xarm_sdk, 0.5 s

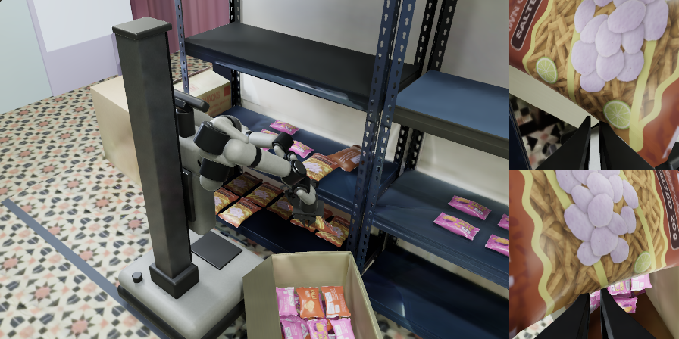R 101 -442 580, 14 10 -98, 55 -84 0, 8. L 186 -342 537, -44 -46 -77, -89 31 33, 7. Camera -892 -1052 1592, 63 53 -56, 65 -76 0
right.set_servo_cartesian([100.6, -441.9, 579.7, -179.7, -10.1, 33.3])
right.set_gripper_position(78)
left.set_servo_cartesian([186.3, -342.5, 537.3, 156.8, -32.9, -95.7])
left.set_gripper_position(64)

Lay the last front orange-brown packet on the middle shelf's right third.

right.set_servo_cartesian([108.3, -448.2, 638.4, -181.3, -17.6, 26.4])
right.set_gripper_position(81)
left.set_servo_cartesian([202.9, -361.8, 614.0, 164.3, -29.7, -108.1])
left.set_gripper_position(68)
